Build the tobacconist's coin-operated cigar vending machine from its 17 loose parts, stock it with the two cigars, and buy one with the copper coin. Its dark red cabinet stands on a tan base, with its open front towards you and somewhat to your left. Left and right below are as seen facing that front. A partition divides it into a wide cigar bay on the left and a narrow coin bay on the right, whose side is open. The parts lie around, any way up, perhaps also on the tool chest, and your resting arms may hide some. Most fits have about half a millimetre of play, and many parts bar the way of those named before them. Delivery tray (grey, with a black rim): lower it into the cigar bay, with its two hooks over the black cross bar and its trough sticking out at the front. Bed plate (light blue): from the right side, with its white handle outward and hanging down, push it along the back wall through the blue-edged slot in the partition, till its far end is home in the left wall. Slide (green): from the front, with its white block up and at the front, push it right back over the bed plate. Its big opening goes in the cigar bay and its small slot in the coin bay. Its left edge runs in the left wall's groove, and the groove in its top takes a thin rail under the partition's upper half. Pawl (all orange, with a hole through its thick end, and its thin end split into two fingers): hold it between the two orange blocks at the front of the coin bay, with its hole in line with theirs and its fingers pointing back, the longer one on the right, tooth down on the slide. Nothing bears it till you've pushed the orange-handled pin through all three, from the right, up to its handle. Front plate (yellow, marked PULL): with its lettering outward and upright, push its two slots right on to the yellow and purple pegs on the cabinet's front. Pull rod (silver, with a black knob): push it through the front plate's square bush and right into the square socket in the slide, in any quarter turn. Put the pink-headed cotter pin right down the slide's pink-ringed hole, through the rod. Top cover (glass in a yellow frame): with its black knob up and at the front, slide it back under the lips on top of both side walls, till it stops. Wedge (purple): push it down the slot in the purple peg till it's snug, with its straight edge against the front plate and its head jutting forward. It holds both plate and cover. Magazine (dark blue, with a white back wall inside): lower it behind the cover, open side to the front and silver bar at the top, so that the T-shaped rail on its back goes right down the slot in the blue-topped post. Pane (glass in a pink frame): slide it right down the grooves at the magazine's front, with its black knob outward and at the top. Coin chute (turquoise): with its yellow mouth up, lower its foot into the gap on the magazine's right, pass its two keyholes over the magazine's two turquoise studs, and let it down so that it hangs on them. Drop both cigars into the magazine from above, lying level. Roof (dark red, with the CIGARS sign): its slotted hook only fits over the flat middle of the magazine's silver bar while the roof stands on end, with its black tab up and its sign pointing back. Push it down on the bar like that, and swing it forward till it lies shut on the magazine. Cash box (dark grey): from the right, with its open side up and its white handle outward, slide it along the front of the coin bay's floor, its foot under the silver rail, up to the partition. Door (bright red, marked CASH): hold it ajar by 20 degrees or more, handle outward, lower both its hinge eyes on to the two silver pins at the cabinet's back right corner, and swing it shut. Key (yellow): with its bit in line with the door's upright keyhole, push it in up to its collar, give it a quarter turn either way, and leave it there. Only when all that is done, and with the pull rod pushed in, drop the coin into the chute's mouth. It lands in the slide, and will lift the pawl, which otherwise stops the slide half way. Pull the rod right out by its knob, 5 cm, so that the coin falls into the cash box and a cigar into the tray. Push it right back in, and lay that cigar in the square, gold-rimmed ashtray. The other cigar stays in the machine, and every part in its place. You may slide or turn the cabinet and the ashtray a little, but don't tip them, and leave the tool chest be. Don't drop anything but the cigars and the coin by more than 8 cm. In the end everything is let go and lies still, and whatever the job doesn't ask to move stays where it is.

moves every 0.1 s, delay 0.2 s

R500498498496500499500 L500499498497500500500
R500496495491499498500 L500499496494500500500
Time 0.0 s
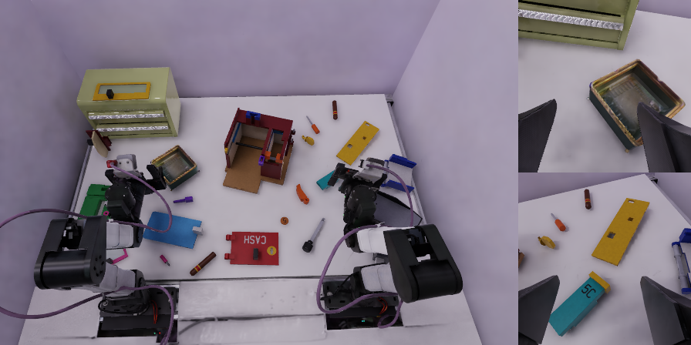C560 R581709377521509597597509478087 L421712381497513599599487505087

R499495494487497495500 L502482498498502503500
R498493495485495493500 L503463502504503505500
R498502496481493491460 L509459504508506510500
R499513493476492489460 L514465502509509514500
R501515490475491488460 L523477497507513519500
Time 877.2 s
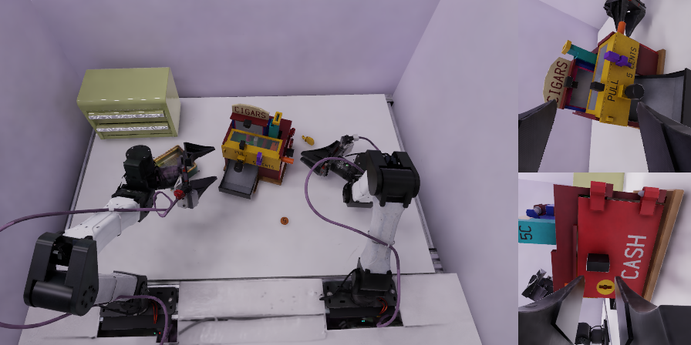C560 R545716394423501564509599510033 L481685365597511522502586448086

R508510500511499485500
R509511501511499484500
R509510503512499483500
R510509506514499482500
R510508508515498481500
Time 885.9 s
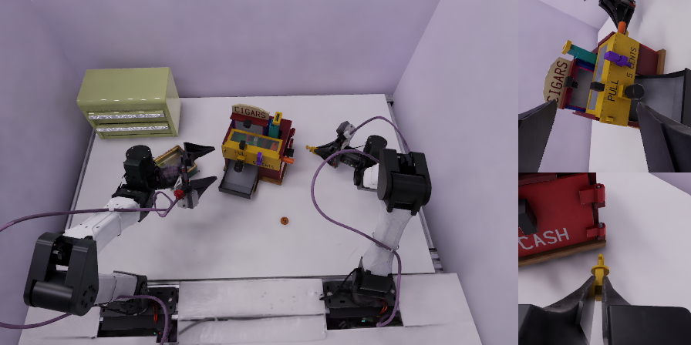C560 R557723403416511554554500584008 L481685365597511522502586448086

R482485451504484505494
R478483459504485505494
R476484465503486504494
R479486472502488503494
R479489478500490502494
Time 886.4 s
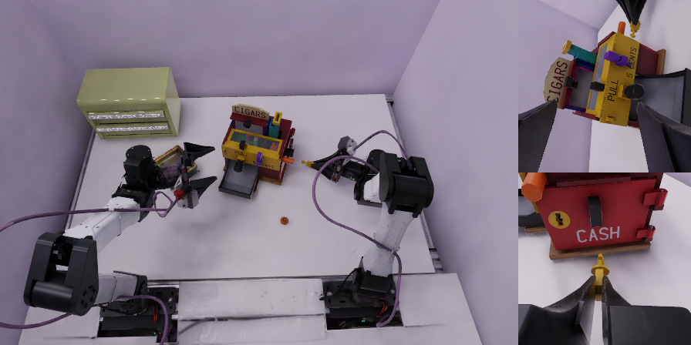C560 R552721388409504541541500591008 L481685365597511522502586448086

R482492483499493502494
R484494487498494501494
R486495488498495501494
R489497490497497501494
R491497492498497501494
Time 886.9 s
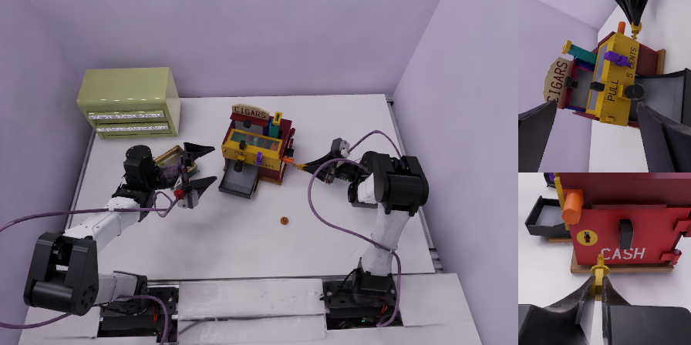C560 R544718384405501532531498595008 L481685365597511522502586448086

R491497494
R490498494
R492499495498498500494
R495499496
R499499498
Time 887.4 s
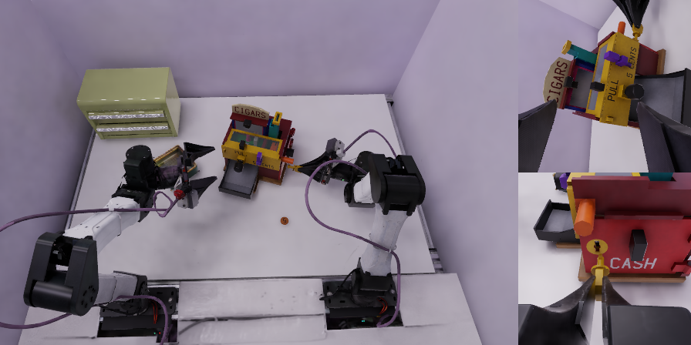C560 R540717382404500527527498596008 L481685365597511522502586448086

hold
hold
hold
hold
R501498499
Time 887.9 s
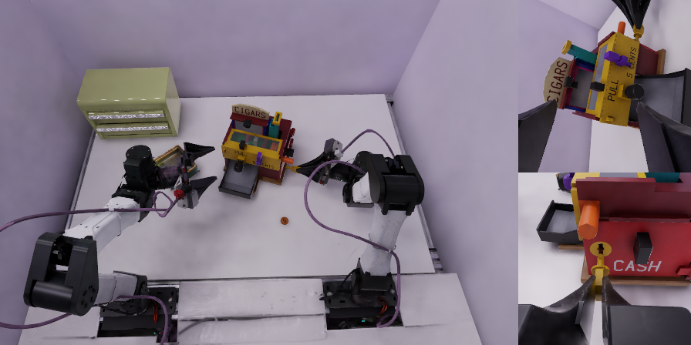C560 R539718382404500526526499596008 L481685365597511522502586448086

R500497499
hold
hold
hold
hold
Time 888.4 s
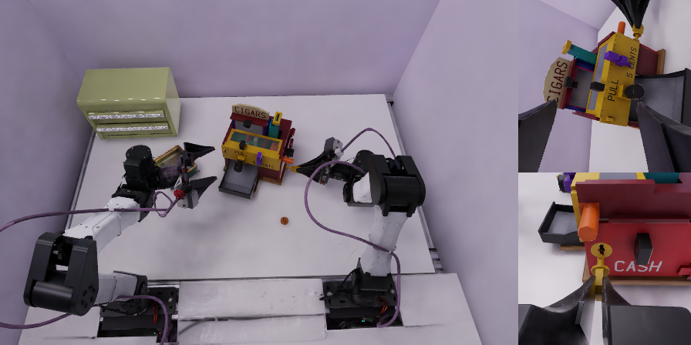C560 R539717382404500526526500596008 L481685365597511522502586448086

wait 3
R499501499
R498501500
R497501500499501501494
R496501500
R495500500
R494501500498500501494
R496502500
R497502500
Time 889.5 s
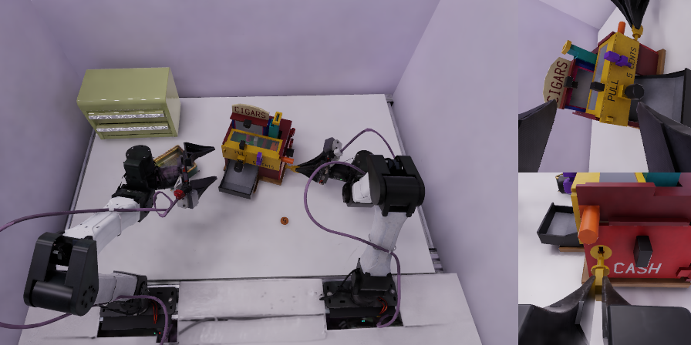C560 R538717382404500527527499596008 L481685365597511522502586448086

R498502501
R499502501
R499502501
R499502500
R499502501
R499502501
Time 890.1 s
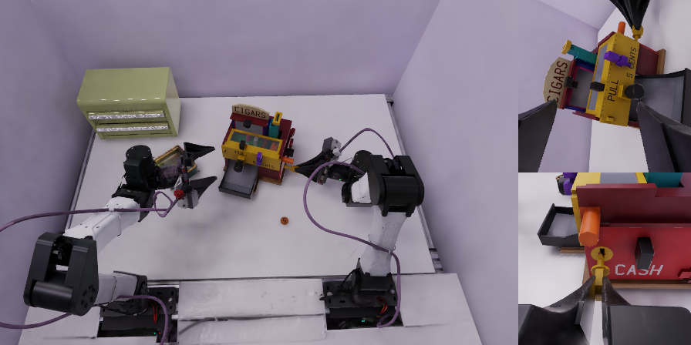C560 R538717382404500527527500596008 L481685365597511522502586448086

R499503501
R500503501
R500502501
hold
hold
